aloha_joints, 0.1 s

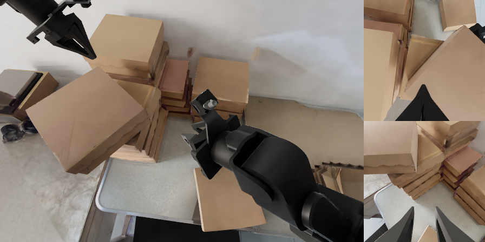R joints -11 17 56 -141 -5 -20 81, 368 6 385, 58 56 -59, 70 -72 1, 29. L joints 83 -55 -83 85 91 -63 -69, 536 235 450, -4 -44 -90, -100 5 2, 0. Torso joints 20. Base. Camera 218 25 692, 50 0 -86, 0 -100 0
[1.448, -0.952, -1.440, 1.478, 1.590, -1.102, -1.209, 0.00, -0.196, 0.295, 0.971, -2.463, -0.096, -0.355, 1.405, 0.29, 0.020, 0.000, 0.000, 0.000]

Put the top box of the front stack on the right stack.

[1.448, -0.988, -1.441, 1.425, 1.603, -1.213, -1.209, 0.00, -0.176, 0.204, 1.030, -2.428, 0.007, -0.355, 1.435, 0.30, 0.020, 0.000, 0.000, 0.000]
